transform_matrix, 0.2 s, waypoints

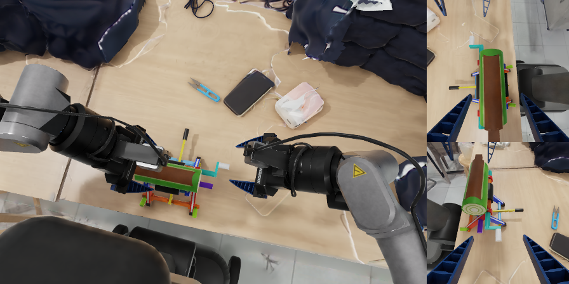R 305 -149 220, -4 74 -67, 100 5 0, 77. L 239 30 246, -7 -55 -84, -100 -3 9, 76. Camera 189 -120 911, 21 6 -98, 26 -97 0
right matrix: -0.036 0.999 -0.040 0.305 0.672 0.054 0.739 -0.149 0.740 -0.001 -0.673 0.220; gripper: 0.077
left matrix: 0.073 -0.995 -0.065 0.239 -0.838 -0.026 -0.545 0.030 0.541 0.095 -0.836 0.246; gripper: 0.076

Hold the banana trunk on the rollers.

right matrix: -0.036 0.999 -0.041 0.305 0.672 0.054 0.739 -0.149 0.740 -0.001 -0.673 0.220; gripper: 0.078
left matrix: 0.099 -0.994 -0.056 0.242 -0.795 -0.045 -0.605 0.055 0.598 0.104 -0.795 0.243
